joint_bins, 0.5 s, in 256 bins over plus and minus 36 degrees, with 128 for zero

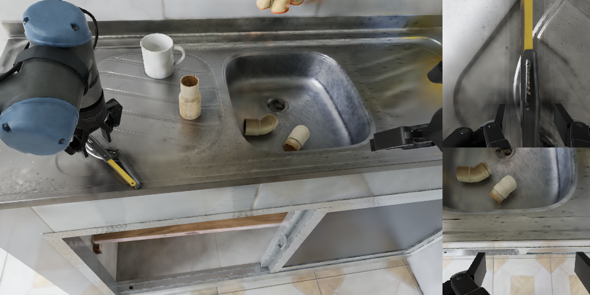R joints -72 -53 -113 -76 83 16, 371 -387 252, 48 2 -88, -1 -100 -3, 87. L joints -96 -92 -95 -76 97 -46, 522 169 130, 14 10 -98, 63 -78 1, 51. Camera 90 1 663, 59 -15 -79, -15 -99 7

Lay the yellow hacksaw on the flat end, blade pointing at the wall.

128 128 128 128 128 128 255 128 127 128 128 128 128 0
